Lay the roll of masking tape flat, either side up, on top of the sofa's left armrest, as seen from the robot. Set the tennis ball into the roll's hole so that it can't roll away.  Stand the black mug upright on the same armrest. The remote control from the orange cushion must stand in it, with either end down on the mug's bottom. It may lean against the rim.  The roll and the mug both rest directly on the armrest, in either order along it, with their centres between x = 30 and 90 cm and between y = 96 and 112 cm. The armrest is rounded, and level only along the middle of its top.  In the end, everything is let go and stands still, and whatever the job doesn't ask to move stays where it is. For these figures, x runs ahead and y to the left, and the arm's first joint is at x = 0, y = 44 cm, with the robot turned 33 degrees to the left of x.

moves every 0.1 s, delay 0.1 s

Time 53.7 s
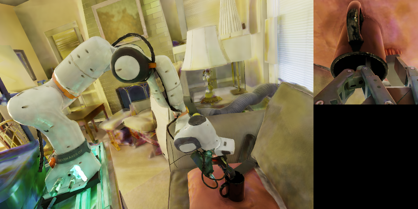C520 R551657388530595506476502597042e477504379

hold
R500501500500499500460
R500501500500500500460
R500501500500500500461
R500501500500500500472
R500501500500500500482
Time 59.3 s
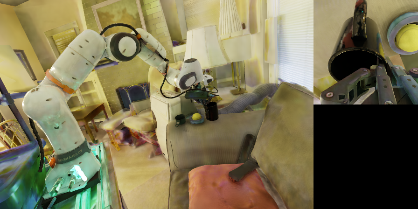C520 R559609489518595527419499558008e463490415

R515509527
R515510524
R514509521
R513508517
R512506514498502498493
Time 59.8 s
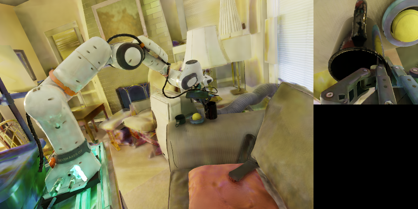C520 R561612498517594528418498557008e464499419

R512505512498502498493
R511504511498502498493
R510504511
R510504510
R509502507
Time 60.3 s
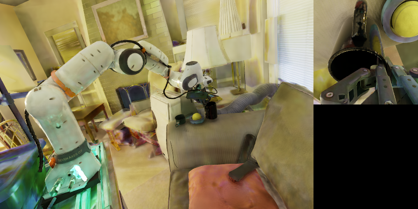C520 R562614502518594528418498557008e464504421

R508501504
R508500502
R507499500
R507499500
R506499500
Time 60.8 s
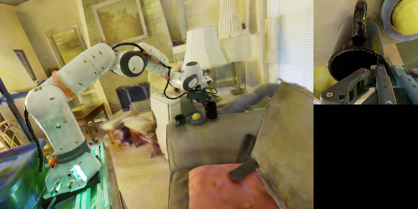C520 R563615504518594528418499557008e464507422

R505500501
R503500501
hold
hold
hold
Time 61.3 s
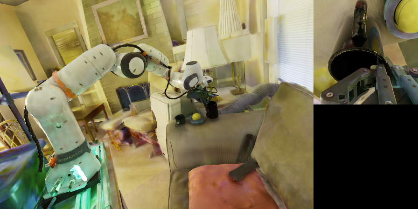C520 R564615504519594526419500559008e464508422

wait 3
R500503499
R500506500
R501508500
R502510500
R502510501
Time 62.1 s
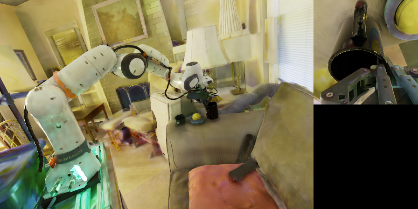C520 R564616504519595526419500559008e464509422

R502510501
R501510501
R501510501
R500512501
R500514500
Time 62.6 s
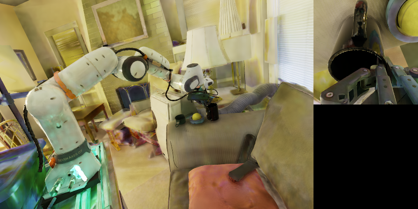C520 R565618504519595526419500559008e464512422

R499517500
R500500500
R500500500
hold
hold
R500500500500500500540
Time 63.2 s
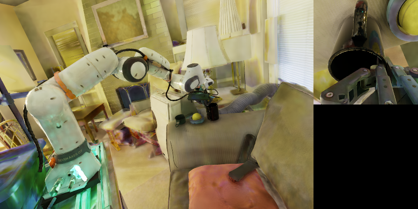C520 R565618504520594526419500559008e464512422

R500499500500500500540
R499499500500500500540
R498500499500500501540
R496495498499500501540
R496489498499500501540
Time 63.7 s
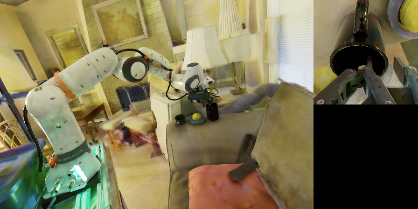C520 R566617505520594527419501559043e464512422

R493469490499500501532
R489450482499500501523
R488458465500501502513
R486472451501503502500
R485489441502504503500
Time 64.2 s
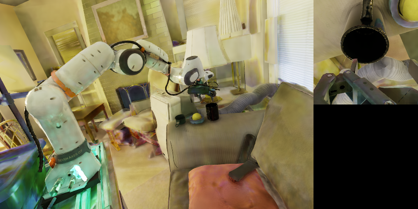C520 R568605502522594527420502560081e464503421

R484500453502503502500
R482506457504502502500
R482506459505502501500
R484506456506503501500
R485503464505502501500
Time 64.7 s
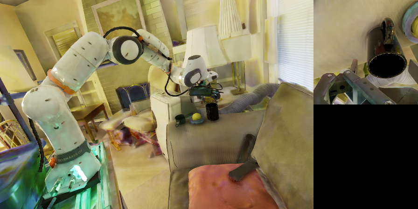C520 R568605485523594526423501564081e465492413

R486502462505502500500
R487501461505503500500
R487502456506503499500
R487501465505502500500
R487503463505503500500
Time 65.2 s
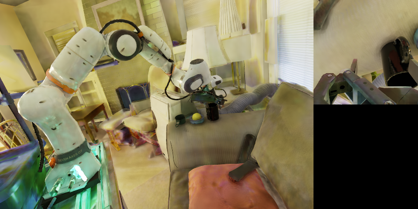C520 R569608470525593528427499568081e467488405

R488505462505503499500
R489508458505504499500
R488506467504502499500
R489508465504503499500
R490509465505503499500
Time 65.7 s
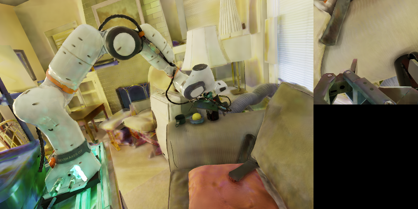C520 R569612457526592529430497572081e469486397

R491513461505504498500
R492510469505503498500
R493515469505503498500
R494519469505504498500
R495524466505505498500
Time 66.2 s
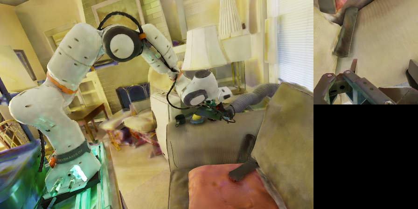C520 R568617442528591531434494575081e471487387

R495519473505504498500
R496522473505504497500
R497523472505504497500
R497527469505505497500
R497522476504504497500
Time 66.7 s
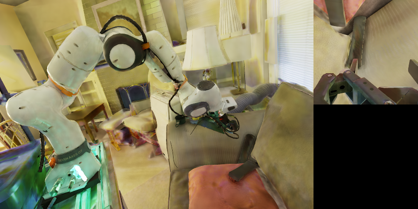C520 R568626430530589533438492578081e474492378

R497524475504504497500
R499525475504504497500
R500528472505504497500
R502522477504503497500
R503524475504504496500
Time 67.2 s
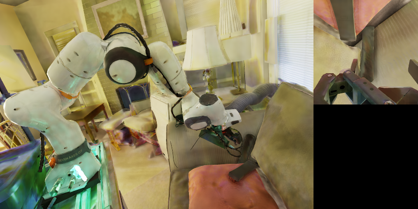C520 R567636419532588534443489581081e476499369

R505526474504504496500
R505528474504504496500
R504523478503503496500
R505521480503502496500
R505517484502501496500
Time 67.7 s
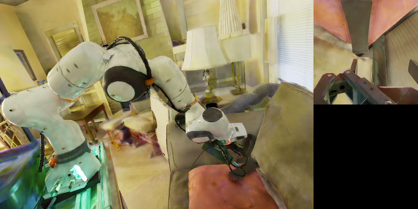C520 R567646409533587535446487583081e476508361

R505514486501500496500
R504512488501500496500
R503510491501500496500
R503508493501500497500
R503507494501500497500
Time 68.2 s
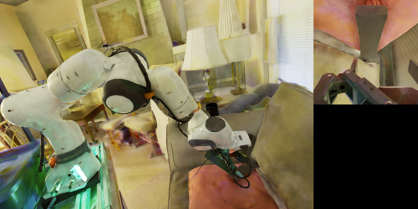C520 R568651403534587536447487584081e476514357

R502506494501500497500
R502506494501500497500
R501506494501500497500
R501504495501499497500
R501502498501499497500
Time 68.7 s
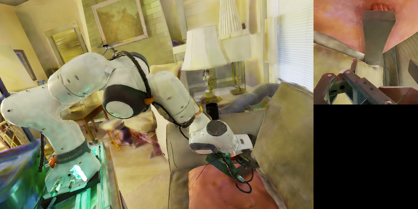C520 R568654400535587535447487584081e476517356

hold
hold
hold
hold
hold
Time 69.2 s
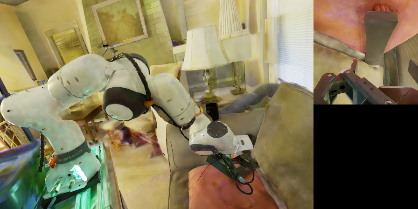C520 R569655400535586536446487583081e476518355

hold
hold
R498500500
R498499501
R498499501
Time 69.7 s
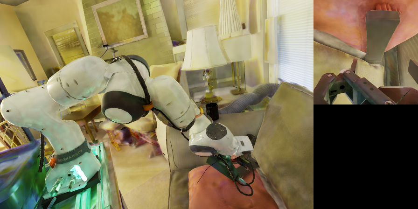C520 R569655400537585536446488583081e475519354

R498499500
R498499499
R498499499
R499499499
R499499499
R499498499
hold
R501513499501501500500
R502526500
R503536501502501499500
R505533501
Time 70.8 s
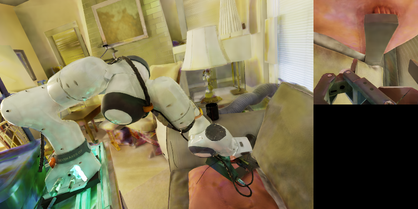C520 R568657400537585537446487583081e475521354

R509532503502502498500
R513528505502502498500
R515525506502502498500
R514523507
R513522507
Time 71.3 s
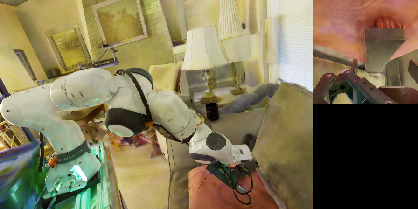C520 R568665401538584538447486584081e474530354

R511521507
R510520507
R509519507
R508519507
R507517506
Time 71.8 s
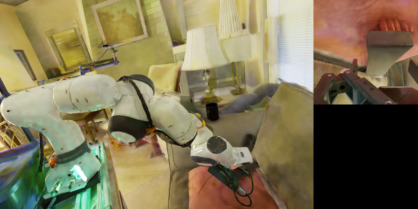C520 R570669402539584538448487584081e474535356

R506515505
R505512504
R505510503
R504509503
R503509503
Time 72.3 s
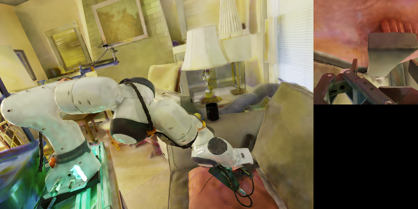C520 R571671403540584538448487584081e474538358

R503508503
R503506501
R503503500
R502501499
R501499499
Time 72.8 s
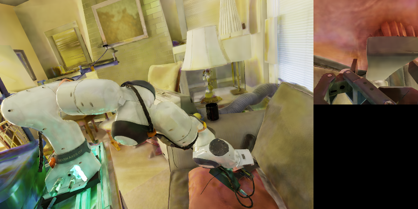C520 R572674404539584538448486584081e473540359

R500498499
hold
hold
hold
hold
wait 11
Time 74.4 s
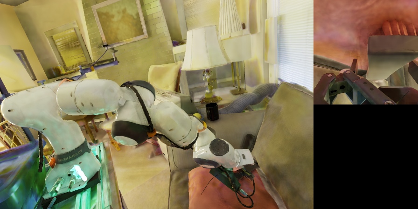C520 R572673404539584538448486584081e473541360

hold
R499500498
hold
hold
hold
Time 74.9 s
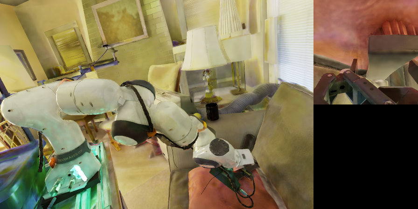C520 R572673404539584538448486584081e473540359

hold
hold
R501500500500500500460
R501500500500500500460
R501501500500500500460
R501501500500500500460
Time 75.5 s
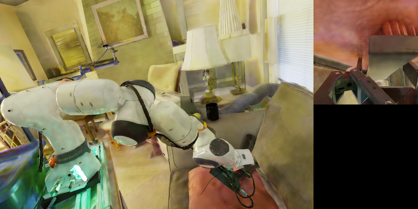C520 R572673404539584538448486584067e473540359

R501501500500500500460
R501501500500500500460
R501501500500500500460
R501501500500500500460
hold
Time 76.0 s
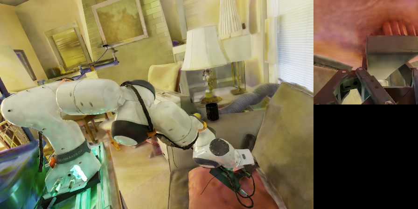C520 R572673404539584538448486584054e473540359

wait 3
R497478500
R493455500
R490440499496494498490
R487431497491489497490
R483431496487484496490
R479435495484481496490
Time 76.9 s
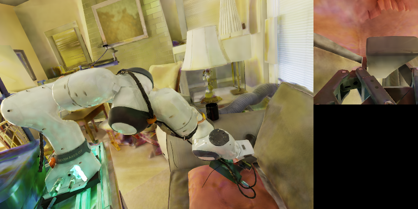C520 R572660404538584538442489581054e475527357

R478439497482479495490
R478441500481478495490
R480442504481477495490
R481441507481477495490
R483442511481477495490
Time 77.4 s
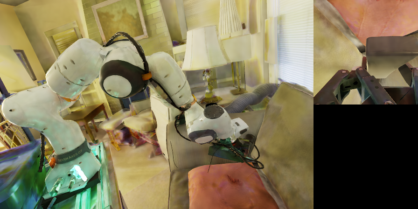C520 R569640404534589530424508564054e476503362

R483442513481477496490
R485443517481477496490
R486444520482477495490
R488446523482476495490
R488449526482476495490
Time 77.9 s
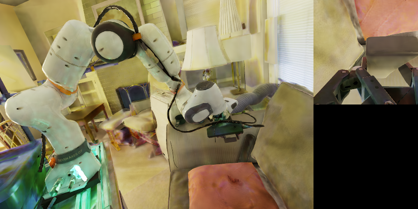C520 R566622410533592520410524537054e471484375

R490452529482476495490
R492455532482477495490
R493457536482477495490
R495460538482476495490
R496463541483476495490
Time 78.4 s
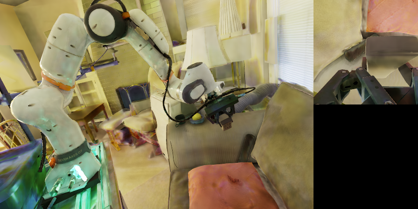C520 R565607419534594510406533508054e464473388

R499465541483476495490
R502467543483476494490
R505469544483476494490
R506470545483476494490
R507471546483477494490
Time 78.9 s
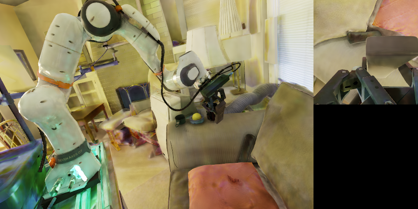C520 R565594436537593500411536472054e456467400

R507479534487483495490
R507479534487482495490
R508478536486481495490
R507483529489484495490
R507480535488483495490
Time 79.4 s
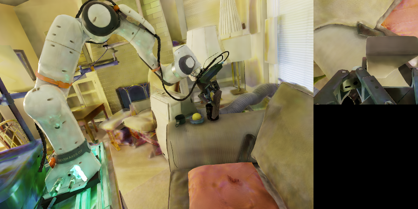C520 R566586448542591493421532448054e453466406

R507479539487481494490
R507483533489484495490
R507482537488483495490
R508481540487481494490
R509486534489484495490
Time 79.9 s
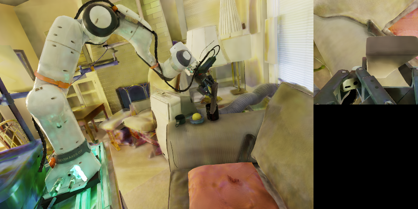C520 R567579458547588489434527430054e451467411

R509486539488483495490
R511486543487480494490
R510491537489484495490
R511492543489483495490
R511494548487481494490
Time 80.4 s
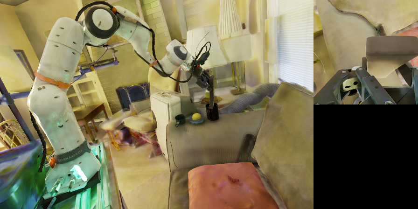C520 R568573469552584487449518416054e449468415

R511496541490484495490
R511501546489483495490
R511504546489482495490
R512505543490484495490
R511509540492487495490
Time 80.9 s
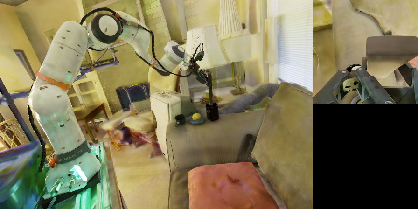C520 R570570481558581486466507406054e450473420

R510511536494490496490
R510512533496492496490
R509511530497494497490
R508509527498495497490
R507508525498495497490
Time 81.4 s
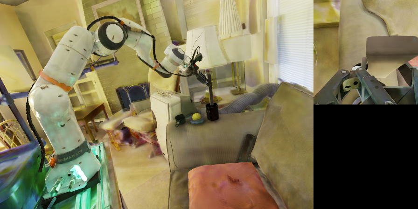C520 R572573488560579486474502403054e451479424

R506508524498495497490
R505508523498495497490
R504508523499495497490
R504507521499496497490
R503506518499496498490
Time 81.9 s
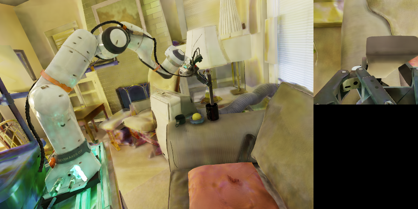C520 R573575492561578486476501403054e452483426

R503504516499496498490
R502504515500497498490
R501504514500497498490
R501504513500497498490
R501504511500498498490
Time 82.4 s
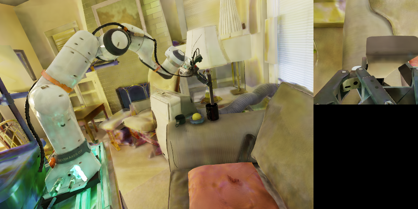C520 R573575494562577486478500402054e453485427

R501503507
R502502504
R501500501
hold
hold
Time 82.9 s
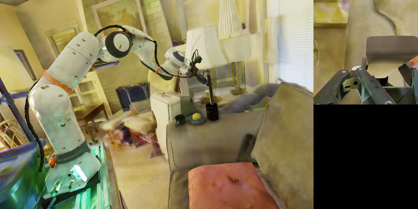C520 R574576497563576487480500402054e453487427

hold
hold
hold
R499502500
R498505501
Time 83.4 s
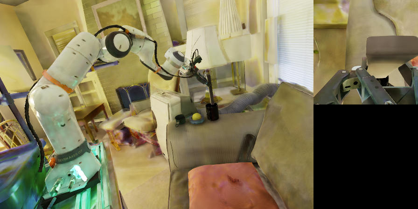C520 R574576497563576487479501402054e453487427

R497508502
R497510503
R497511504
R498511503
R499511503
R500511504
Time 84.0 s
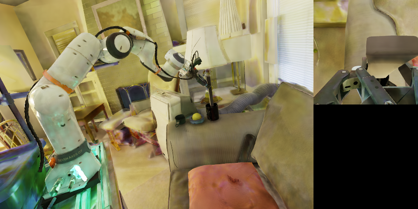C520 R573579497563577486479500402054e453488428

R501511504
R501510505
R501510505
R502510506
R502510506
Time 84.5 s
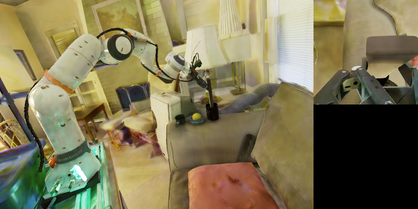C520 R573582496562577486478500402054e454490428

R502510506
R502510506
R502510506
R503510506
R503510506
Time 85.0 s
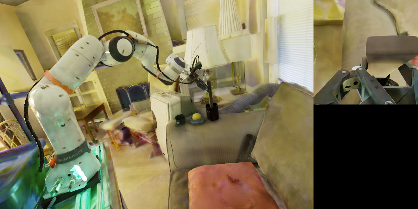C520 R572586496562577485478499403054e454492429

R503511506
R503510506
R503510505
R504510505
R504510505
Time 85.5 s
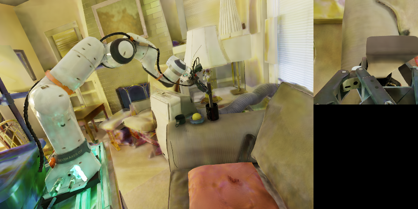C520 R572590496562577485478499403054e455494429

R504510505
R504509505
R504509506501498498490
R503510506501498498490
R503510506501498498490
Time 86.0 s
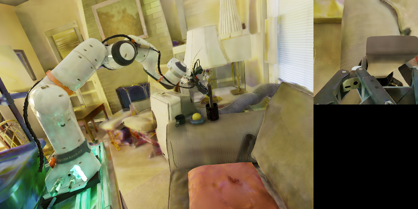C520 R572593496562577485478499403054e455497429

R503511505
R503510505
R503509505
R503509506
R503509506500498498490
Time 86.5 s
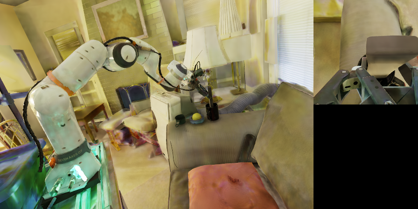C520 R572597496562578486478500403054e456499430

R503510506500498498490
R503510506501498498490
R503510506501498498490
R504510505501498498490
R504510505501498498490
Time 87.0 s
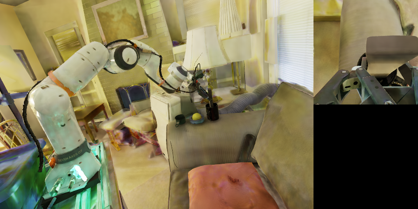C520 R572601496561578486478500403054e456502430

R503510505501498498490
R503509506501498498490
R503509506500498498490
R503509506500498498490
R503511506
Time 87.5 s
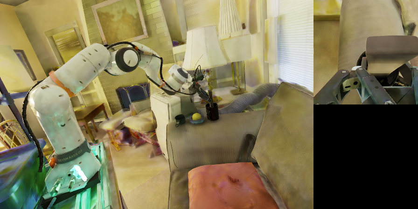C520 R572604496562577486478500403054e457504430

R501514505
R500500500500500500490
R500500500
hold
hold
R499500500500500500535
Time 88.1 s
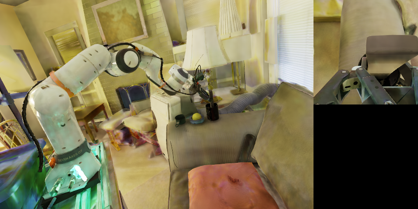C520 R573604497562577486478500402054e457505431

R499499500500500500535
R498499500500500500535
R497498501500500500526
R492494503500500501517
R487490504500500501507
